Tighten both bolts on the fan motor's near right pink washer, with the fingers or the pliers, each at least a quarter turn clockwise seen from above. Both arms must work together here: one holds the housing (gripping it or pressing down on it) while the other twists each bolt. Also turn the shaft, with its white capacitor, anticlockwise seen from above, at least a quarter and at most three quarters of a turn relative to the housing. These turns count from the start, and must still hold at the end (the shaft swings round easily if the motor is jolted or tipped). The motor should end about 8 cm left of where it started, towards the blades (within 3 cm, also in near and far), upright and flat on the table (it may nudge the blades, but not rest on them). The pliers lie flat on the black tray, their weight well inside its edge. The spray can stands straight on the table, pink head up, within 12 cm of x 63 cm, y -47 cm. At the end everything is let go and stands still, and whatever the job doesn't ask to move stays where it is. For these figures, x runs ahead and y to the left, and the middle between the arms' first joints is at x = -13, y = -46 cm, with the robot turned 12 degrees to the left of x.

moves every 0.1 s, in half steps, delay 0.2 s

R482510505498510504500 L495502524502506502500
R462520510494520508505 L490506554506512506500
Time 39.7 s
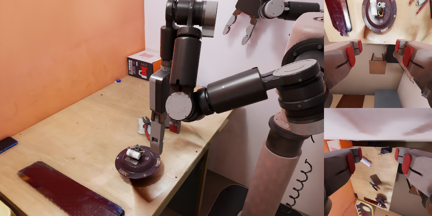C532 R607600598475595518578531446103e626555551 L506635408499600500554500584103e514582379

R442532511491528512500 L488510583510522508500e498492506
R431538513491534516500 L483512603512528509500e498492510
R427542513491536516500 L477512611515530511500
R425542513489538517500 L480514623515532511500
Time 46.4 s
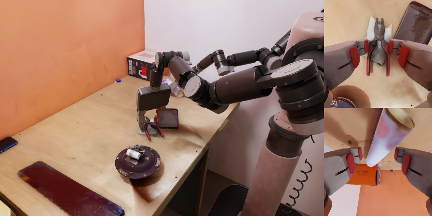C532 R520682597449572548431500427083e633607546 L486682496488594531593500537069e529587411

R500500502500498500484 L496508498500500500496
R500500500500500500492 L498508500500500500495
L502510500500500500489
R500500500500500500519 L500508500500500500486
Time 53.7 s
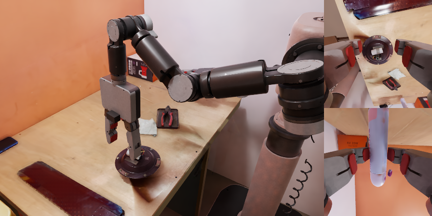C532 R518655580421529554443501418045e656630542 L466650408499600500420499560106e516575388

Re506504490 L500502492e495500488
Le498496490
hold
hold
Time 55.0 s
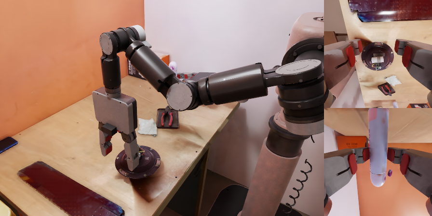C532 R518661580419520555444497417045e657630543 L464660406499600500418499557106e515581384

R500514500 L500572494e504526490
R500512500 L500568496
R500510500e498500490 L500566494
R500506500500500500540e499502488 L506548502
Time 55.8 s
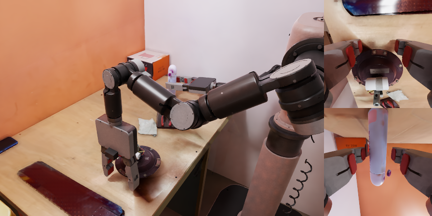C532 R518664580418519555444498417091e656630542 L465681406500600500418501557106e518591382

L528500545512508493500
R521492487 L536500552514510491500
R543484472 L539500556514510491500
R558476457500498498500 L539500560510512496500
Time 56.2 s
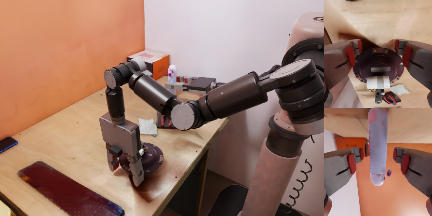C532 R520662578418518555444498417098e661632541 L471681416506600508421500561106e519593384

R566470449500496496500 L539500558504512498500
R551458442501486482500 L541500558502510500500
R531446437503476470500e551514444 L541500560502510502500
R513434435502468464500e506502448 L541502558502512502500
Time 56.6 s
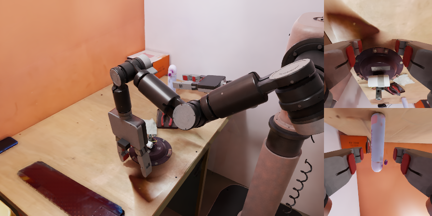C532 R532657570418524552448505415098e669636536 L478681427508599511426499567106e521595387

R503434434502462458500 L539500558502512500500
R492436418510454459460 L534500552500510500500
R487440402518448465460e412468502 L530500547500508502500
R490466414527454481494e458482502 L511476520
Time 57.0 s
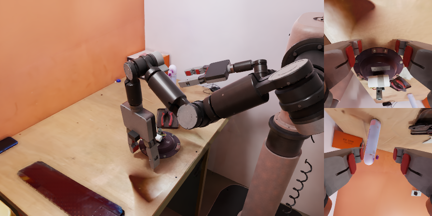C532 R533646557417546533475522406044e668635532 L486681438508599510431498572106e524598393

R492492420532456491483 L494450496
R496514422536456496507 L481426483500502500500
R497520424538458502500e543518514 L481414479500504500500
R499530426540458502500e546518504 L517440477496528500460
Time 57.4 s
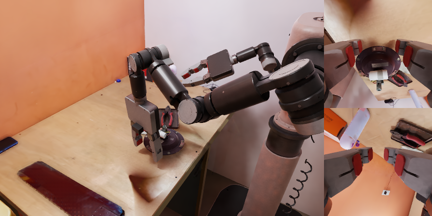C532 R531643537413548514513548413035e664634536 L487670439508599510433498574106e523594395

R499530426538458502510 L553472478494550498460
R499530426538458502500 L573492477492562498468
R499530426538458504500e521504521 L579496474490566498460
R499528426538458504505e514504509 L581498478490566498506
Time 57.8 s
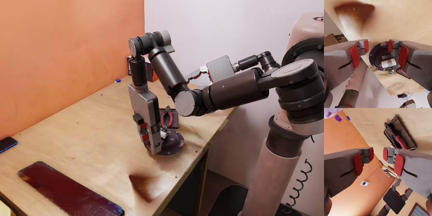C532 R530648521410543499535571439039e669636541 L497663433512599502465503594022e523592396

R499528426538458502500 L581498480492566498500
R497526426538458502507 L580504502496554500500
R495524426538458504500e486496503 L577508522498544504500
R497526426538458504500 L578512544504538506500e527528523
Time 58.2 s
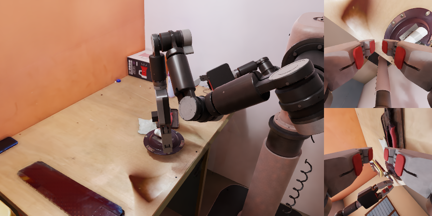C532 R530655504412545483548585476035e669635544 L514663432510599492508508599024e527598400

R497524424536458504510 L581514562508532508500e529524525
R491530434532464503500 L567512553506526506500
R487538443528470503500e467490487 L554510544504520504500
R480546465514484501507 L527504525502510502500
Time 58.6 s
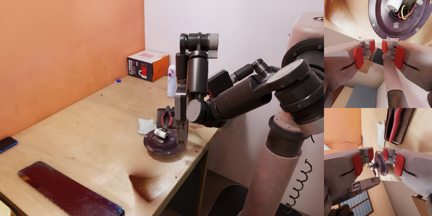C532 R529660491417549471548587510035e665634544 L528666442504600494528504596023e532603404

R477554483 L508502508
R488534495500500500506e507506468
R498510500e507506476
hold
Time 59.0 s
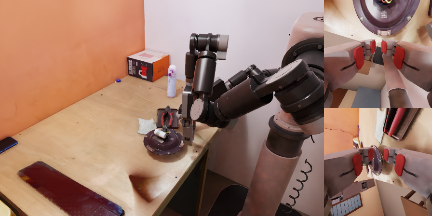C532 R525669486419550469546587520040e663633542 L531666445503600495532504595025e534604407

R500500500500500500510
hold
hold
R500498500500500500508
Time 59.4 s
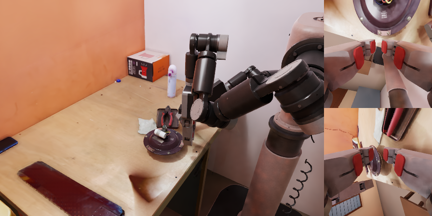C532 R525669486419550469546587519038e663634539 L531666445503600495532504595025e534604407

hold
R500500500500500500506
hold
hold
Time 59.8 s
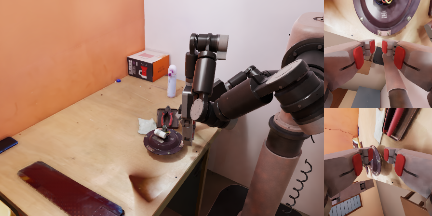C532 R525669486419550469546587519034e663634539 L531666445503600495532504595024e534604407

R500500500500500500510
hold
hold
R500500500500500500508
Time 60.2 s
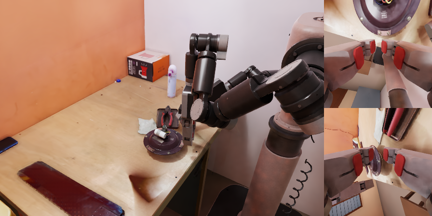C532 R525669486419550469546587519034e663634539 L531666445503600495532504595023e534604407

hold
R500500500500500500506
hold
hold
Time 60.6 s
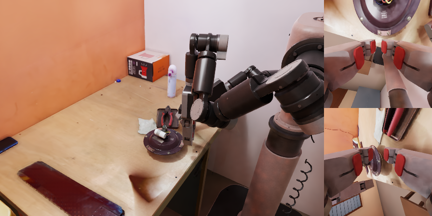C532 R525669486419550469546587519035e663634539 L531666445503600495532504595025e534604407

R500500500500500500510
hold
hold
R500500500500500500508
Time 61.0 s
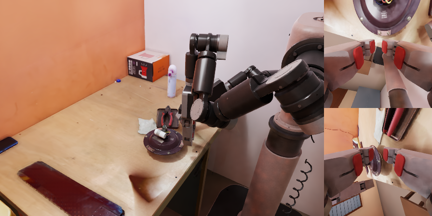C532 R525669486419550469546587519034e663634539 L531666445503600495532504595025e534604407

hold
R500500500500500500507
hold
hold
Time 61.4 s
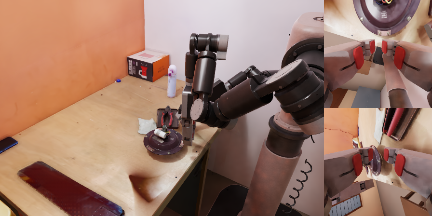C532 R525669486419550469546587519036e663634539 L531666445503600495532504595024e534604407

R500500500500500500510
hold
hold
hold
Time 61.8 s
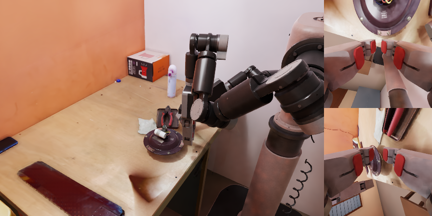C532 R525669486419550469546587519039e663634539 L531666445503600495532504595026e534604407

hold
R500500500500500500506
hold
hold
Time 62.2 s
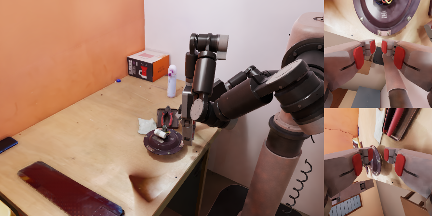C532 R525669486419550469546587519039e663634539 L531666445503600495532504595026e534604407

R500500500500500500510
hold
hold
R500500500500500500506
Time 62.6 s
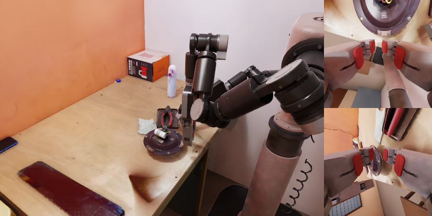C532 R525669486419550469546587519037e663634539 L531666445503600495532504595024e534604407

hold
R500500500500500500506
hold
hold
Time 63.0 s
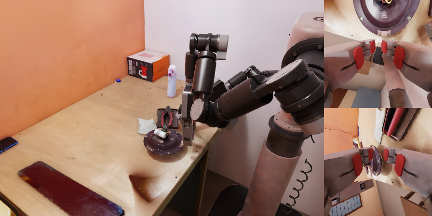C532 R525669486419550469546587519035e663634539 L531666445503600495532504595025e534604407

R500500500500500500509
hold
hold
R500500500500500500507
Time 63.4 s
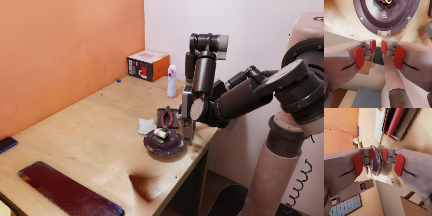C532 R525669486419550469546587519038e663634539 L531666445503600495532504595026e534604407

hold
R500500500500500500505
hold
hold
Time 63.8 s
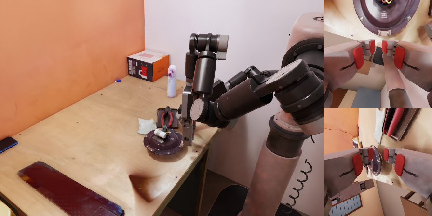C532 R525669486419550469546587519036e663634539 L531666445503600495532504595024e534604407

R500500500500500500507
hold
hold
R500500500500500500511
